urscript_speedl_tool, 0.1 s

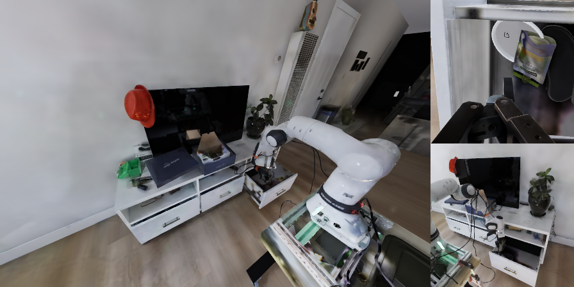R 501 945 825, 4 99 -14, -49 14 86, 55. Camera 1242, 1 54 84, 100 -2 0

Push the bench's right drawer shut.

speedl(in_tool([0.030, -0.128, 0.030, 0.05, -0.10, -0.03]), a=5)
rq_move(95)
